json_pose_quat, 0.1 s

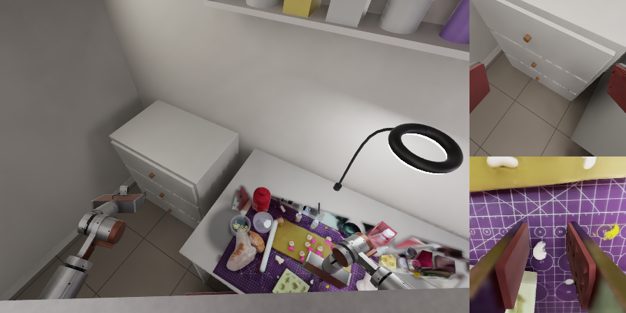R 262 -337 28, 1 -1 -100, -54 -84 1, 25. L 549 416 236, 72 0 -69, -1 -100 -1, 84. Base. Camera 63 -2 1053, 64 -1 -77, -2 -100 -1
{"right": {"position": [0.262, -0.337, 0.028], "rotation": [0.006, 0.959, -0.284, 0.006], "gripper": 0.025}, "left": {"position": [0.549, 0.416, 0.236], "rotation": [0.003, -0.919, 0.008, -0.393], "gripper": 0.084}, "base": [0.000, 0.000, 0.000]}

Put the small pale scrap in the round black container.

{"right": {"position": [0.244, -0.322, 0.020], "rotation": [0.003, 0.960, -0.279, -0.004], "gripper": 0.024}, "left": {"rotation": [0.004, -0.919, 0.008, -0.393]}, "base": [0.000, 0.000, -0.001]}
